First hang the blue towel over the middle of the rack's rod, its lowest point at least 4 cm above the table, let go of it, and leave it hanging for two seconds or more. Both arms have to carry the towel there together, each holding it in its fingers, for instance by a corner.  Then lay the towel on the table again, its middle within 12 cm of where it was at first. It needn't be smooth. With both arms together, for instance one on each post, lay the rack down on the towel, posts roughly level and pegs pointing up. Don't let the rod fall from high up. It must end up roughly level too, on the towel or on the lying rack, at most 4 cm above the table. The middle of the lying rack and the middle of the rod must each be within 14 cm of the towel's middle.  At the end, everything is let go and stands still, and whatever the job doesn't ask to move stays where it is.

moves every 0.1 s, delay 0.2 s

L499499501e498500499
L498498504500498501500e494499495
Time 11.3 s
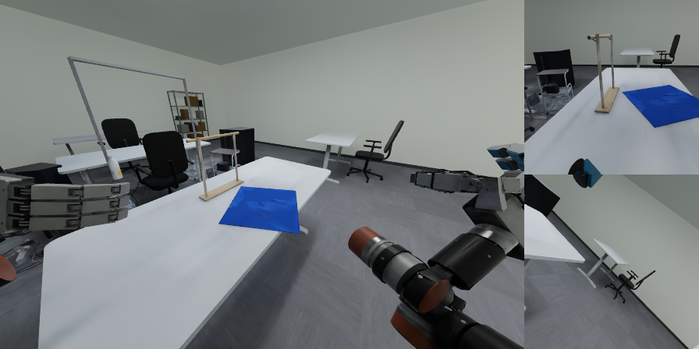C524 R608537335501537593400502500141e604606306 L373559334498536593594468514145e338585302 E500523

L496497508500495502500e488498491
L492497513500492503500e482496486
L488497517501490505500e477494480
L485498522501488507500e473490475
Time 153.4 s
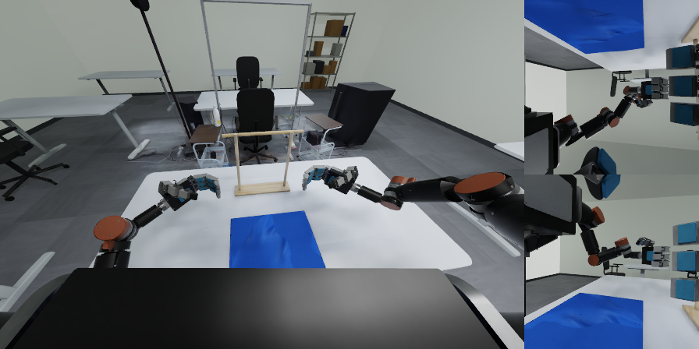C545 R565618355429500430559445440080e643572307 L442618341585500448545551573081e388639246 E500543

B521499500
B522499500
B522499501
B522499501
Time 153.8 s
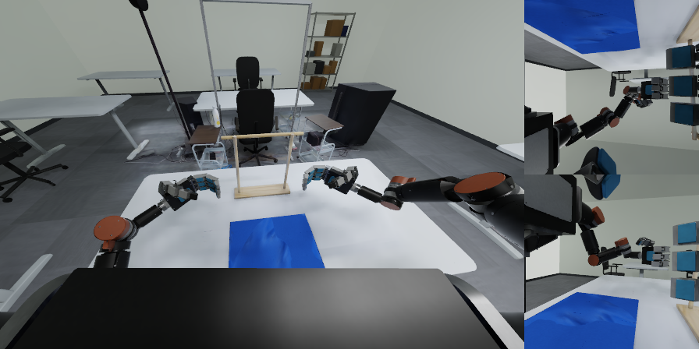C544 R564616358429500430559445441080e642570310 L440615343586500448545551574081e388637248 E500543

B522499500
B521498500
B521498500
B521498500
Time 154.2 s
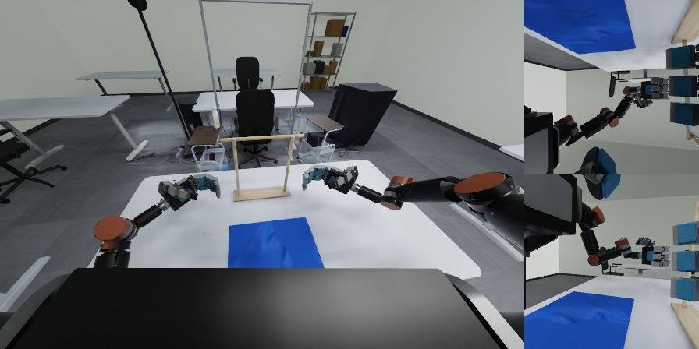C544 R563622357429500429559445441080e641576310 L439621342586500449544551574081e387643247 E500543

B521499500
B522499501
B522499501
B522499501
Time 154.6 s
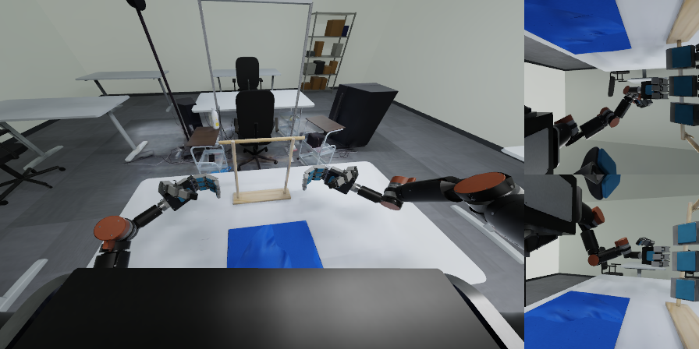C545 R563621360429500430559445441080e641575312 L439621346585500448545551574081e387642251 E500543

B522499500
B521499500
B521499500
B521499500
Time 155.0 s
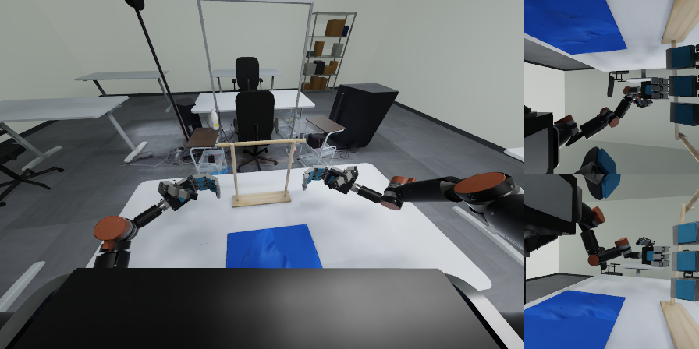C544 R566620359429500429559445441080e645574311 L443620344586500449544551574081e391641248 E500543

B521499500
B521499500
B522499501
B522499501
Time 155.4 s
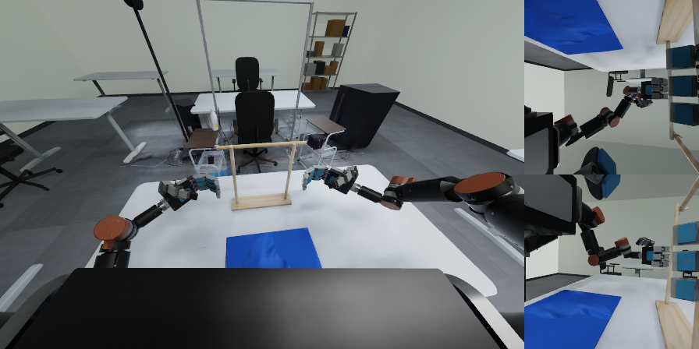C545 R565618355429500429559445441080e643572307 L441618340586500448545551574081e388640245 E500543

B522498500
B517499500
B512499500
B507500500
